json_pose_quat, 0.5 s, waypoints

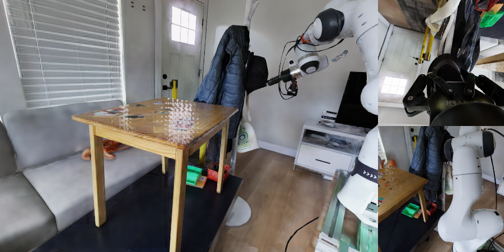R 587 -545 647, 88 14 -45, -24 96 -16, 76. Camera 89 717 733, 64 -70 -30, -73 -69 5
{"arm": {"position": [0.587, -0.545, 0.647], "rotation": [0.523, -0.143, 0.840, -0.005], "gripper": 0.076}}

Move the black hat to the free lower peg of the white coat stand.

{"arm": {"position": [0.591, -0.547, 0.641], "rotation": [0.516, -0.142, 0.845, 0.015], "gripper": 0.036}}
